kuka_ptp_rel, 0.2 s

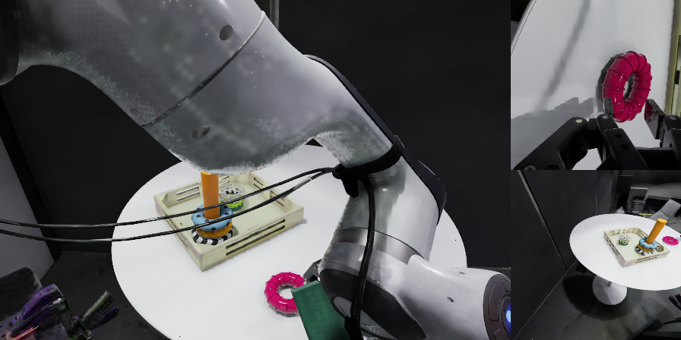R joints -45 46 6 -97 39 112 -50, 527 -254 60, 17 70 -70, 19 67 72, 36. Camera 183 -475 548, 61 63 -49, 72 -70 -1

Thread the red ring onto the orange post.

PTP_REL {A1 0.32, A2 0.64, A3 0.63, A4 -0.67, A5 0.39, A6 1.58, A7 -0.27}
GRIP(36.0)
